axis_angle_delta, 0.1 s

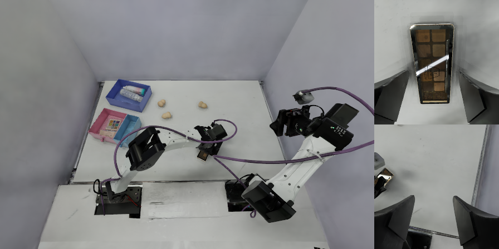R 209 -391 300, 80 16 -57, 20 -98 1, 61. L 220 -126 17, 34 -23 -91, -52 -86 2, 78. Camera -125 2 855, 52 -3 -86, -3 -100 2

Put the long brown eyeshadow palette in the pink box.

right position: 0.0 0.0 0.0; gripper: 6.2
left position: 0.3 0.1 -0.9; rotation: 0.08 -0.52 0.85 1.8; gripper: 7.9
